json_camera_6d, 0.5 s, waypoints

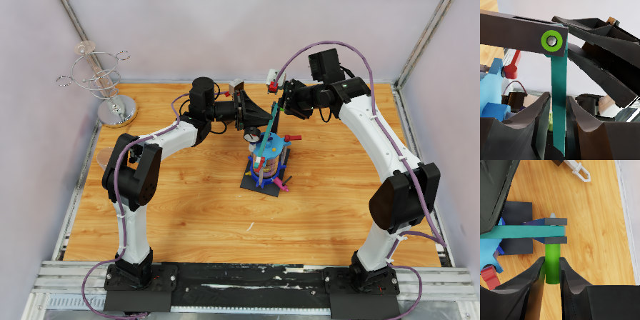R 136 -146 909, -58 -3 81, 26 -95 15, 15. L 76 -117 890, 100 -6 8, 2 -63 -78, 14. Camera 962, -2 -50 -86
{"right": {"position": [0.136, -0.146, 0.909], "rotation": [-0.770, -0.301, -0.562, 0.261, -0.953, 0.152], "gripper": 0.015}, "left": {"position": [0.076, -0.117, 0.890], "rotation": [-0.097, -0.776, 0.623, 0.021, -0.628, -0.778], "gripper": 0.014}}

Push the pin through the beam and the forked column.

{"right": {"position": [0.136, -0.146, 0.909], "rotation": [-0.771, -0.300, -0.562, 0.261, -0.953, 0.152], "gripper": 0.000}, "left": {"position": [0.075, -0.113, 0.894], "rotation": [-0.092, -0.842, 0.532, -0.009, -0.533, -0.846], "gripper": 0.000}}
